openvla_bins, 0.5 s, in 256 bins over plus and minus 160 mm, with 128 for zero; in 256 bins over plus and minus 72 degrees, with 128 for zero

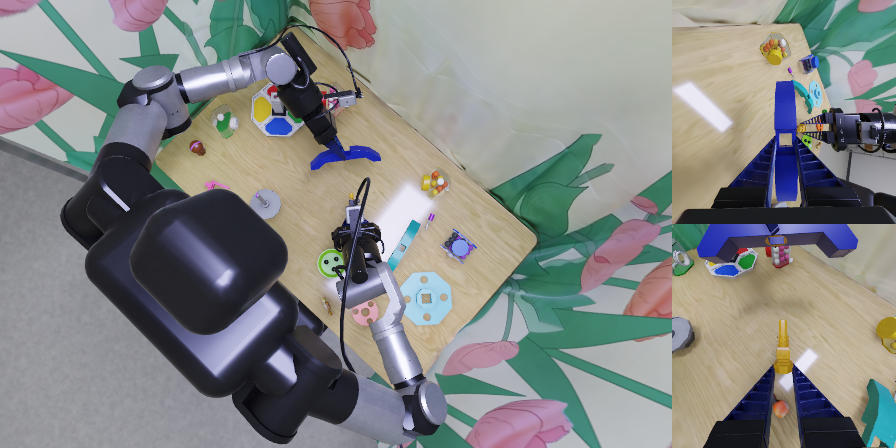R 47 -19 1171, -10 -58 81, 99 -14 2, 26. L 20 -181 1117, 59 61 53, 8 61 -79, 28. Camera 1235, 0 -13 -99

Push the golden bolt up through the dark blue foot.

120 90 131 146 126 129 0 128 128 128 128 128 128 0
